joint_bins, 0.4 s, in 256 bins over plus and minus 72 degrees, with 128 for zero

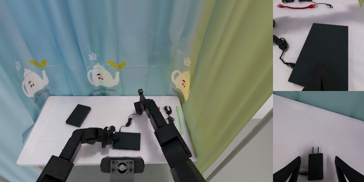R joints -49 1 29 -42 -22 4 46, 676 -71 54, 61 24 -76, 36 -93 0, 60. L joints 24 -19 -21 74 18 -65 -27, 439 62 36, 20 -82 -54, -98 -19 -8, 0. Camera -51 -20 901, 72 -2 -70, 0 -100 3

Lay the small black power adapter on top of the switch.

128 127 129 132 128 128 124 157 128 128 128 128 128 128 128 0
